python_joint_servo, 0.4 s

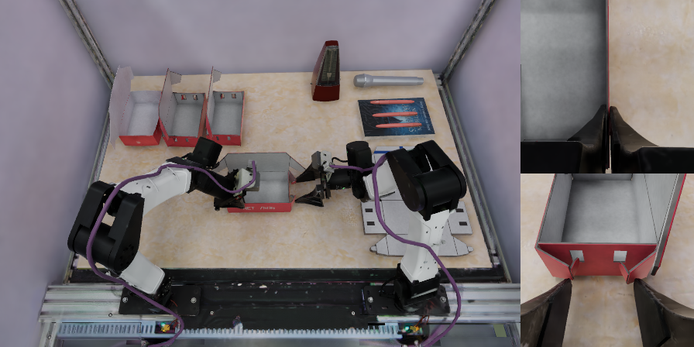R joints 17 115 40 39 -70 -36, 301 -56 34, -1 98 -19, 100 1 0, 59. L joints -23 90 48 -27 41 58, 247 103 59, -2 -71 -70, -100 0 3, 2. Camera -165 19 969, 49 3 -87, 0 -100 -4
right.servo_j([0.289, 1.999, 0.703, 0.674, -1.226, -0.620])
right.gripper.move(0.059)
left.servo_j([-0.405, 1.570, 0.844, -0.471, 0.721, 1.015])
left.gripper.move(0.002)

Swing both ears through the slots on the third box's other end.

right.servo_j([0.329, 2.013, 0.740, 0.655, -1.209, -0.617])
left.gripper.move(0.000)
